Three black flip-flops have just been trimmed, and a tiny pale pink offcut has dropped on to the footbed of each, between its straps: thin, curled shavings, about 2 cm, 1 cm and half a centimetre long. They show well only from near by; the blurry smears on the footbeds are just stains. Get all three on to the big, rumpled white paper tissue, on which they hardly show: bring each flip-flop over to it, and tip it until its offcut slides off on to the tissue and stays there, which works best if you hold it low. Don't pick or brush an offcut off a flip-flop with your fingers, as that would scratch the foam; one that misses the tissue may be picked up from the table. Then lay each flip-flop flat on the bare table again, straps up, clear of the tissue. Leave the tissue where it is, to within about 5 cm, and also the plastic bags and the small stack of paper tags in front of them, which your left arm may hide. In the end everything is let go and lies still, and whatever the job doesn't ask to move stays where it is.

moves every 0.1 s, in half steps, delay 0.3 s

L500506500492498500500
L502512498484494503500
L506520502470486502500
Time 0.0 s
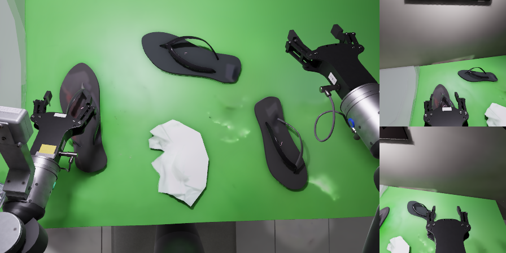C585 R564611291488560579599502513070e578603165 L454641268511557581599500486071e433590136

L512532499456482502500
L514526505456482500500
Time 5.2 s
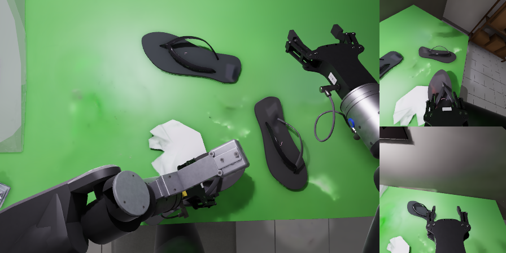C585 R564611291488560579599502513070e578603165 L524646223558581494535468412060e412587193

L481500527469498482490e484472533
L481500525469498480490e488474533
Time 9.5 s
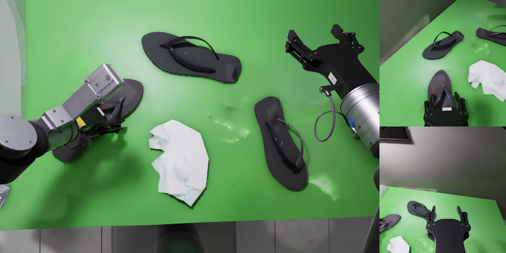C585 R564611290488559580599502513070e578602163 L469661264536589528561500421069e395570191

R527580395494490498500 L462398506
R528588384494490496500 L448406503
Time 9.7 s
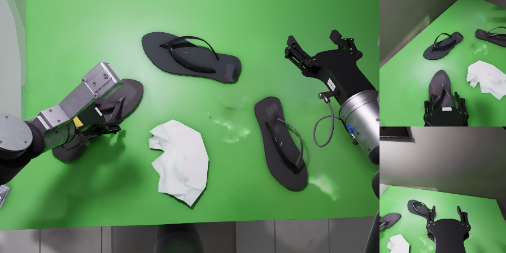C585 R564614286486558580599502516070e580600157 L469655263536589527561500421069e393567190

R528594376492488496500 L458432502
R528592374490488497500 L476454503
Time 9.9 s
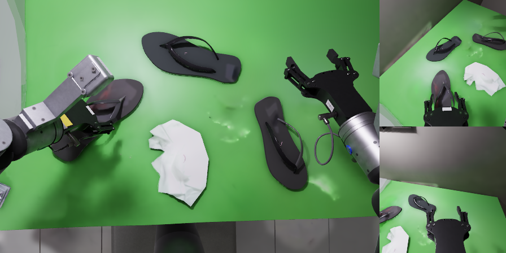C585 R567620277483559579598502520070e582596146 L466645264536589527561500421069e389561188

R532594374490490497500 L494478498
R532592376492490496500 L498492500
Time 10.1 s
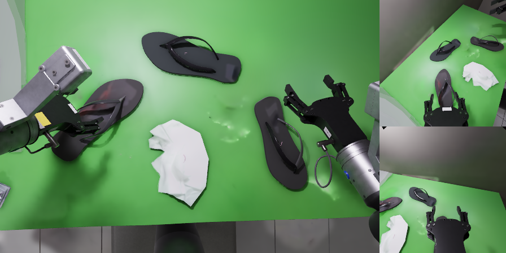C585 R568628266480559578597501524070e585589134 L460637264535589528561501421069e386556187

R528584388492490496500
R525574403492492496500
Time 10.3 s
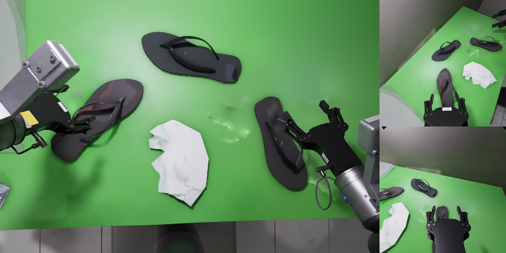C585 R571636254477560576596501528070e586581125 L459635264536589528561501421069e386553186

R517550435494496498500
R512534457496498498500
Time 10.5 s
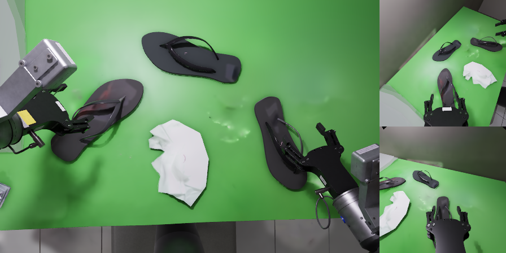C585 R573642246475561575595501531070e586576120 L459635264536589528561501421069e385553186

R507514480
R503508490
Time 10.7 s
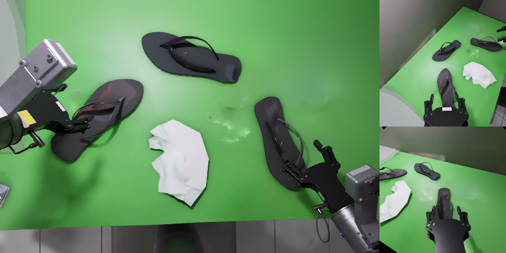C585 R575650236474564573594500533070e586571117 L459635264536589528561501421069e385553186

hold
hold
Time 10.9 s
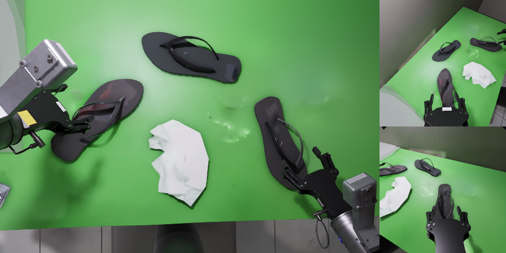C585 R576651234474564572594500534070e586570116 L459635264536589528561500421069e385553186

hold
R502510504
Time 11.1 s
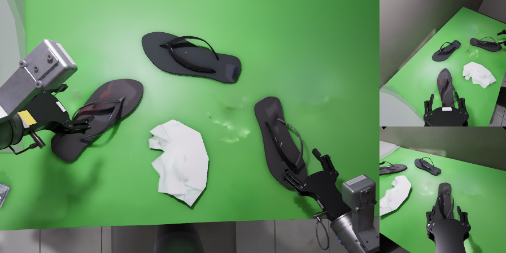C585 R576652234474564572594500534070e586570116 L459635264536589528561500421069e385553186

R505518512
R499530520
R493540524
R491536520
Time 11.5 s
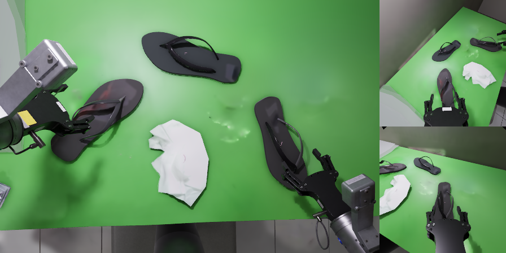C585 R577654234474564572594500534070e586571117 L459635264536589528561500421069e385553186

R493528518
R495520512
